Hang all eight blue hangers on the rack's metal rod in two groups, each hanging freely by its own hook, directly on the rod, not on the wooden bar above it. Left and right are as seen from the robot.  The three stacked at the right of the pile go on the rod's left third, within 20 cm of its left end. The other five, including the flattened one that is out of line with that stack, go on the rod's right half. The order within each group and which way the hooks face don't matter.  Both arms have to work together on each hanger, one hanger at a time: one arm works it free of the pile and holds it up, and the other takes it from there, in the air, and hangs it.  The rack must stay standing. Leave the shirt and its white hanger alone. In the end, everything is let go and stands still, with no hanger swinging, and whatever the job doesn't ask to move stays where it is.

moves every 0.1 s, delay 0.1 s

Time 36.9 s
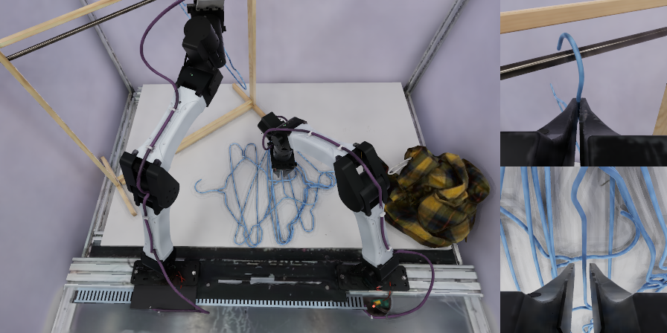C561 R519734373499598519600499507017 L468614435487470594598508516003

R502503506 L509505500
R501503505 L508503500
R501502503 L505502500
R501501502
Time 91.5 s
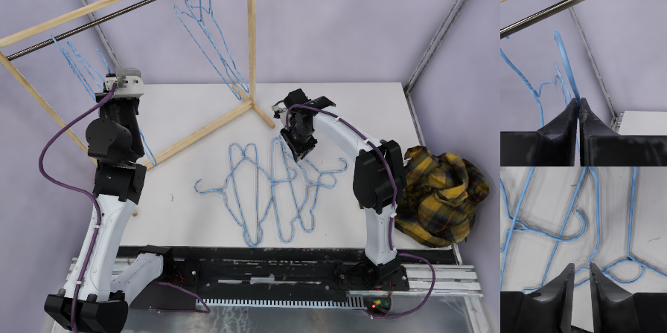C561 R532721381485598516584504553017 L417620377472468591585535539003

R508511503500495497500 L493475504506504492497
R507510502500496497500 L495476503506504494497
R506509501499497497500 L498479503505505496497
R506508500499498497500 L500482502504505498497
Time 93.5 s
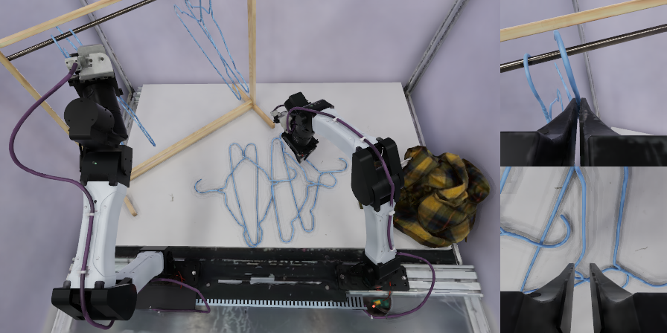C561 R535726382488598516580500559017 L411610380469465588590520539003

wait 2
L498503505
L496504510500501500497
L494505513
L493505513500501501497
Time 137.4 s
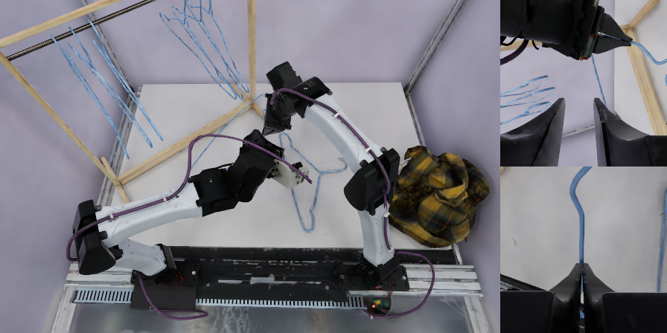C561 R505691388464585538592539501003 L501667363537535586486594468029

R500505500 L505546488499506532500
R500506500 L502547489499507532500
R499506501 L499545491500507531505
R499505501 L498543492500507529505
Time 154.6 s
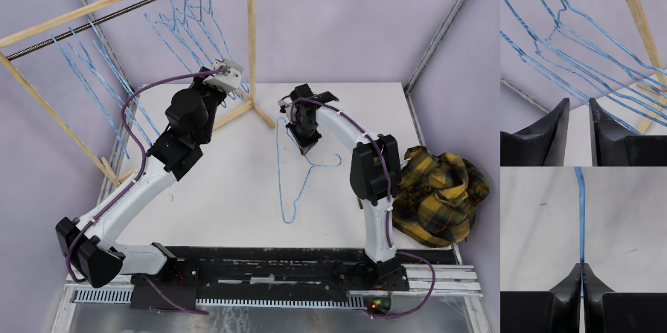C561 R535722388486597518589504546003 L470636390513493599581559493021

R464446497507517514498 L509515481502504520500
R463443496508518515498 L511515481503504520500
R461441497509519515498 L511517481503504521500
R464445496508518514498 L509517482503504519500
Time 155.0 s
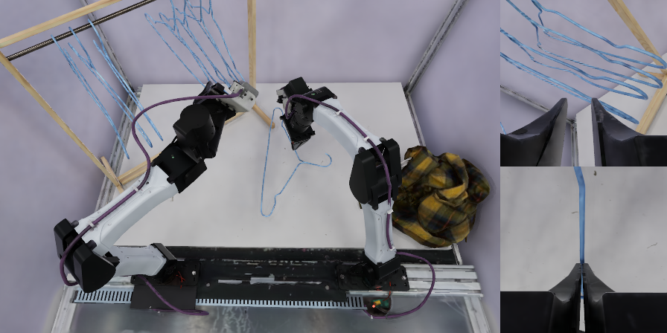C561 R526713388481595525594510532003 L476641384521496598568573489024

R464443496509518515498 L510519481503504520500
R465441497509519515498 L510518481503504520500
R470445497509518514498 L509516482503504519500
R468442498510519514498 L511517482503504519500
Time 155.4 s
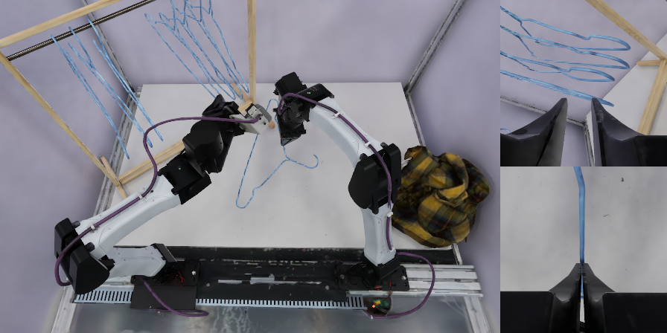C561 R518705387477592531596518521003 L481647379527500596554583485024

R468440497510520515498 L511519482503504520500
R471444498510518514498 L510518483503503518500
R480454498508514511498 L513522482503504520500
R490465498506509508498 L515523481503504522500
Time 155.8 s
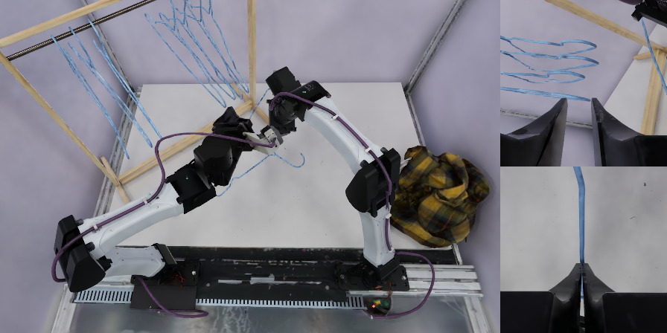C561 R509694387474588541596526507003 L487653373534505594535592483024

R496471500505506506498 L519529480503505524505
R497473501506504505498 L522532480502506526505
R496473501506503505498 L522538484502505528505
R496474501506503505498 L523542486501505529500
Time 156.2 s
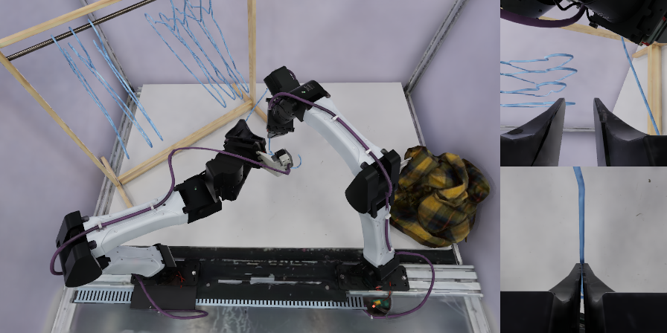C561 R509694387475588541596527503003 L495660366540510591514597483029

R496475501506502505498 L522547488501505531500
R497480499505501504498 L520547490501506531500
R496488499503500502498 L518550493501506532500
R496497501 L516552496501506533500
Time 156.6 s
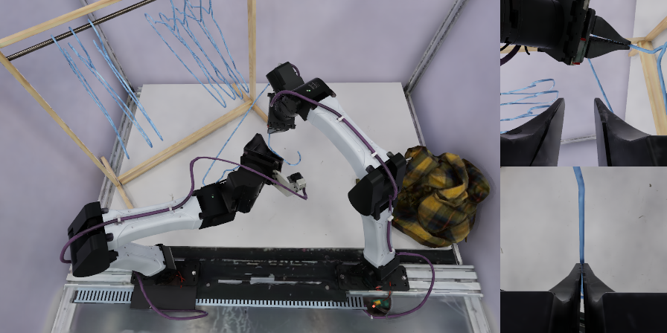C561 R508686386472584546595530502003 L503671362543520588488598484030

R497504502 L514553499501506533500
R499509502 L512554500501506533500
R500511502 L509549503500506529500
R500510502 L507544505500505526500
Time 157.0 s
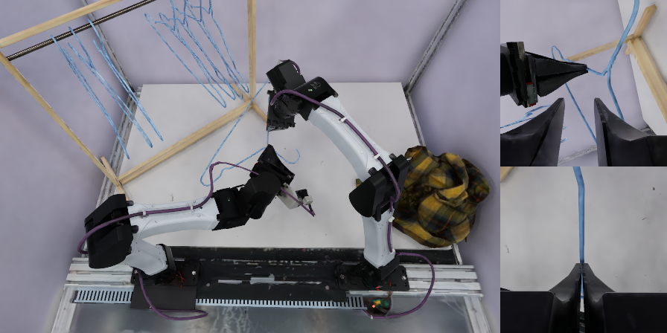C561 R508684386471583548595531503003 L508683362541530586464592485030

R500510502 L503533504500504519500
R500510502 L503526508500504514500
R500509501 L504520511500503510500
R500507501 L504517513500503507500
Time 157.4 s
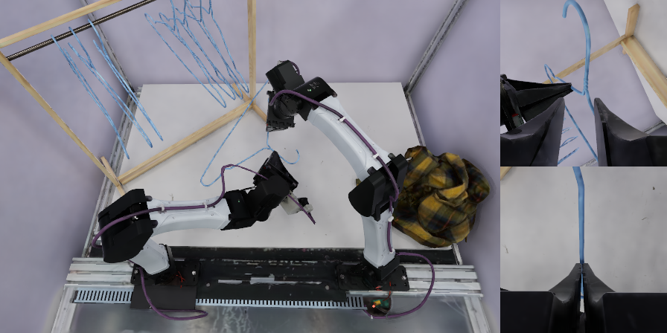C561 R508686387472584547595531503003 L511691363539537584449585487030

R501503500 L503513513501502505500
L503505513
L504500512
L504500513
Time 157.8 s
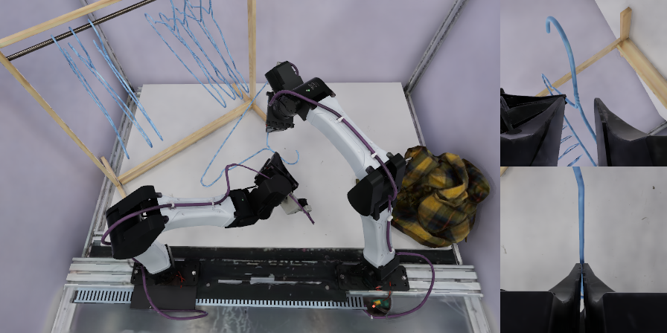C561 R507687387472584546595530503003 L512696365538539584444582487030

L504501513
L504501513
L504500513
L503499511
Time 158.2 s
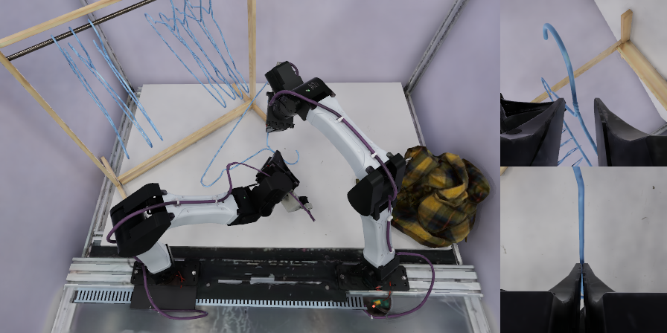C561 R507687387472584546595530503003 L513697368538540584443581487030

L502498509
L501497506
L501497506
L501497506
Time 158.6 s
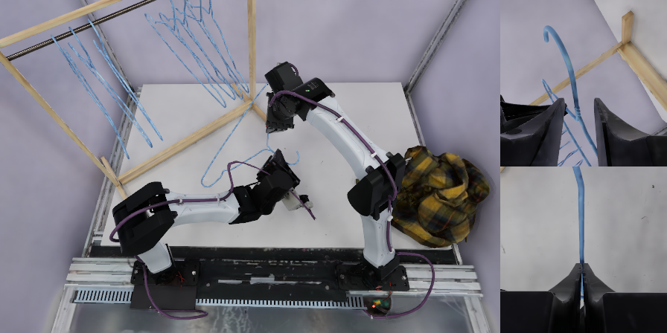C561 R508687387472584546595530502003 L514698369538539584443582488030

L500497506
L500498505
L500499503
hold
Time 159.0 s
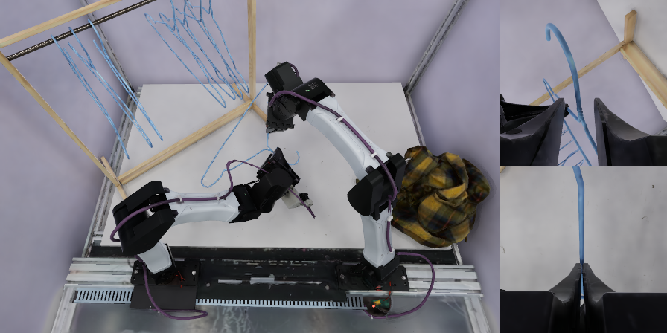C561 R508687387472584546595530502003 L514697370539538584444582489030

hold
hold
hold
hold
L500502498499499500482
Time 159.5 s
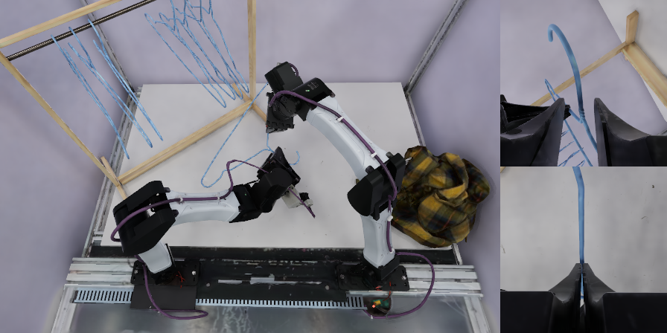C561 R508687387472584546595530502003 L514697370539538584444582489030

L500502497500499500482
L500502497500499500474
L500502498500499500486
L500501498500499500493
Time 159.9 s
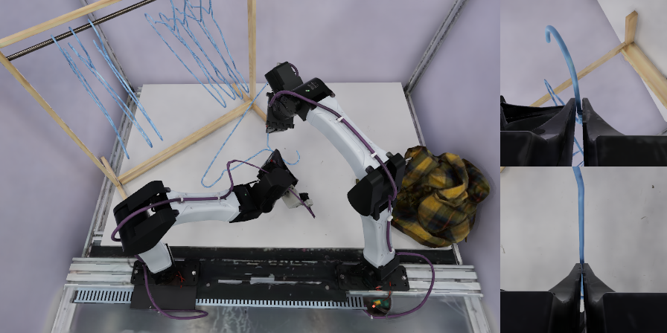C561 R508687387472584546595530502003 L514697370539538584444582488004

L500500498
R499499500500500501515 L500500498
R499499500500500501515
R499499500500500501513
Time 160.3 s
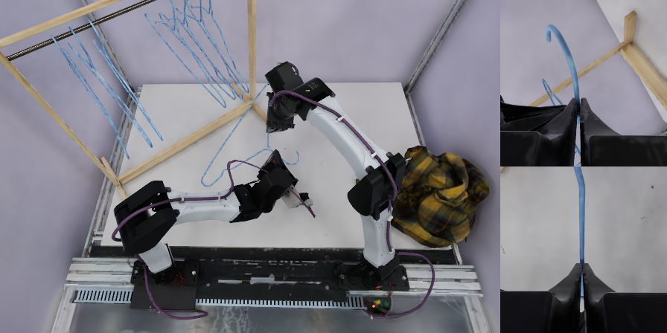C561 R508687387472584546595530503016 L514697370539538584444582488003

hold
hold
hold
hold
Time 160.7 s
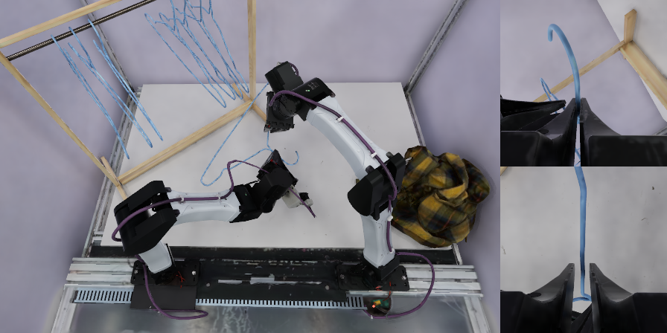C561 R508687387472584546595530503017 L514697370538538584444582488003

R501496497
R503493496
R507481489
R512469482
R518464481 L487494499499498492497
R522460483 L473489498499496484497
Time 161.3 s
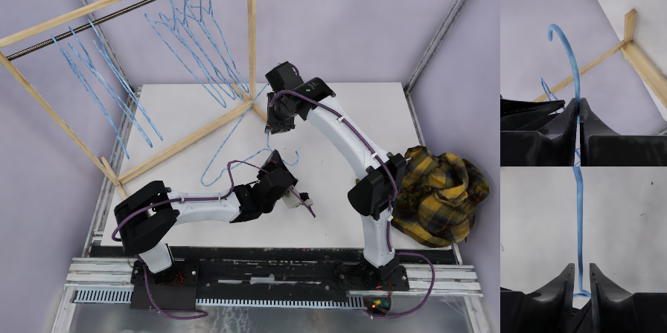C561 R508686385472585545595530502017 L514697370538538584444582488003

R524464485501500501506 L461483497499493476497
R525471488500500500506 L455476497500492471497
R523478490500500499508 L457470501501492466497
R521482490 L460472502501492466497
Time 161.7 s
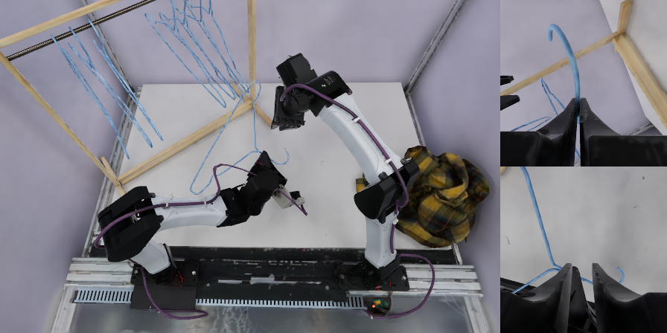C561 R515677382472584546595531501024 L502693369538531587462591484003

R519484490500498500506 L461478500500493467497
R519484492 L462479499500494467497
R517486492500498500505 L461479496500495467497
R517490492 L460478495501495467497
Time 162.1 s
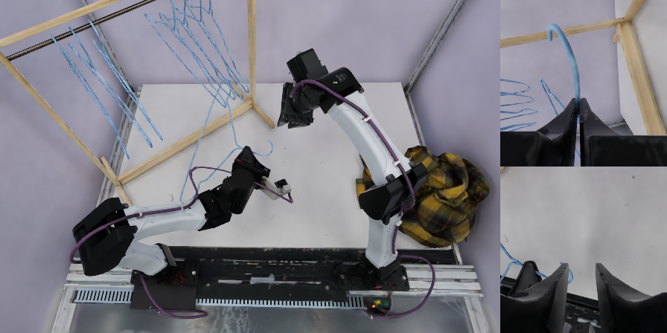C561 R519673382471583547595532501030 L490687369537520591491598482003

R516495492498498498505 L461475494501495467497
R517495492 L461474494502495467497
R517496491498498499506 L464471496503496469497
R517496490 L467470498503496470497
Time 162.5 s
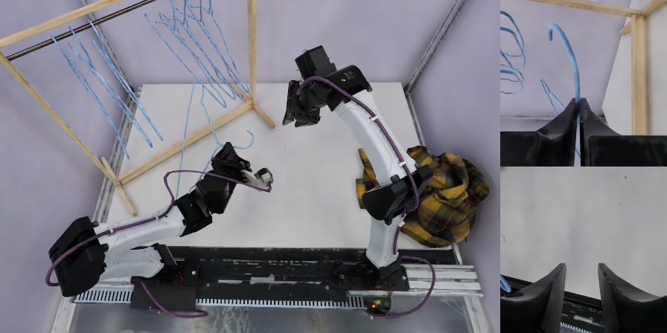C561 R524673382472584546595531501035 L477678368533507594522596485003

R517498490499498499505 L473467503504498473497
R514498491 L478466507504499475497
R512499493500498499505 L483462513505500478497
R510499496 L488454516507501478497
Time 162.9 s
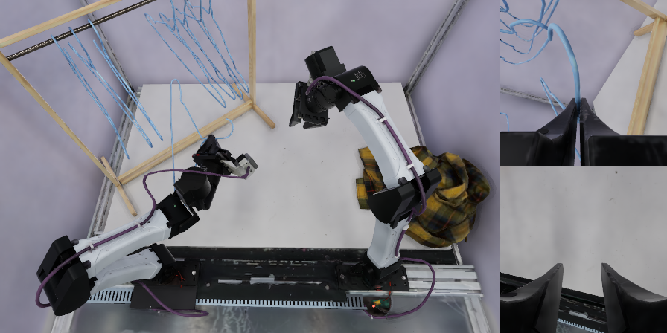C561 R528673380472585545595530501041 L468670371526498596544589490003

R510500497 L491448518508502479497
R509499498 L492449519509502480497
R509499499 L493452521508502481497
R508498499 L494455522508503482497
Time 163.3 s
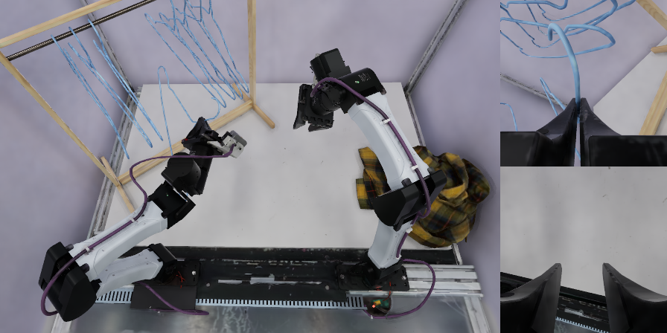C561 R531675379473586544595530500043 L464656377521487597560580498003

R508499500503498500507 L492454522508503482497
R508499500503498500507 L490453522509503482497
R508499500503498501505 L489453521509503482497
R508499500502499501500 L488453522509502482497
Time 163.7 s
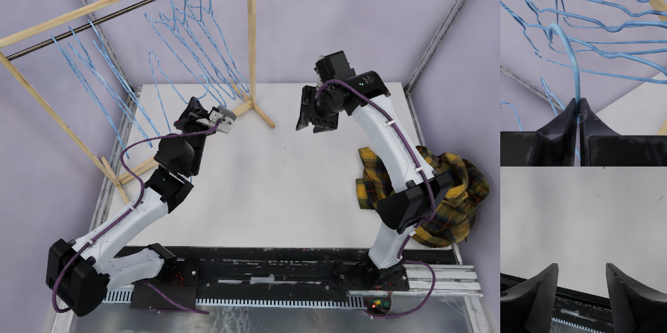C561 R534676379473586544596529501050 L459645385515479597572569504003

R509499499 L487454522509502482497
R508499499503499501500 L486455522510502482497
R508500499503498501507 L487456523510503481497
R508500499503498501507 L488456524510503481497
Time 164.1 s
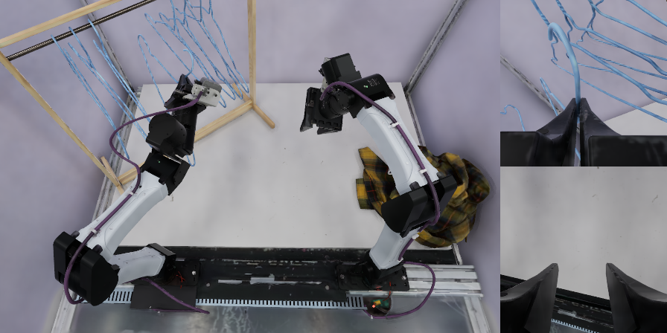C561 R537678378473586544596530500051 L454633393507471595582556511003

R508499500503498501505 L489456524510503481497
R505498500503498500500 L494467516508504486497
R504498500502498500500 L496471514508504488497
R504498500502498500500 L498474513507504489497
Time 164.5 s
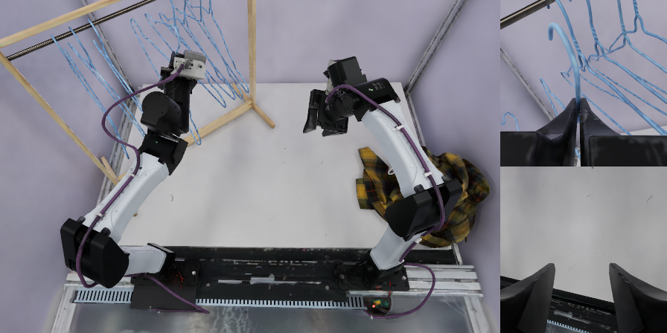C561 R540679378473585545595530500056 L451625400501465594589543515003

R505499500 L497472515507504490497
R504499499 L497474513507503491497
R504498500 L496478510506503492497
R502497499 L498481507505503494497
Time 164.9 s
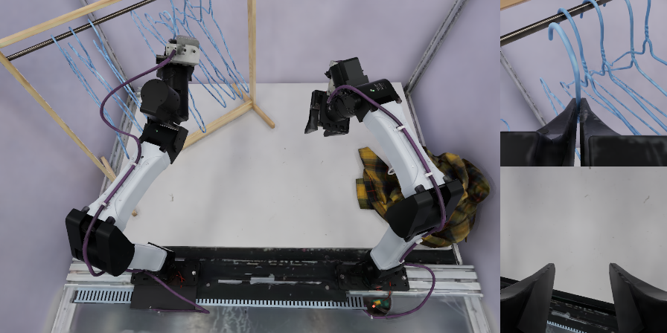C561 R541680378473585545596529501056 L451619405498462592593533516003

R502498499 L497482506505503495497
R501497499 L497484505505502496497
R502497499 L497485505504502496497
R502497499 L497485505504502496497
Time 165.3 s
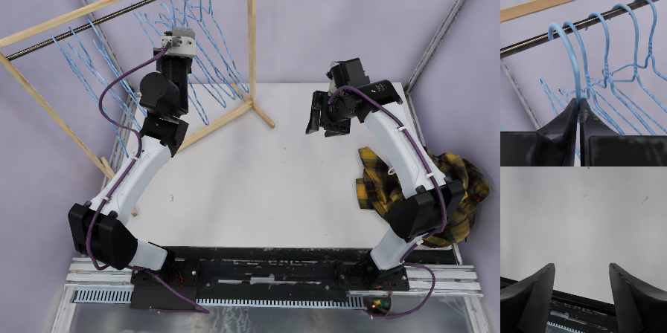C561 R542680378473585545596529501056 L451616407496460592594529516003

R502497499 L496485505504502496497
R501497499 L495488503503501497497
R500497499 L496491501503501498497
R500497499 L497494500
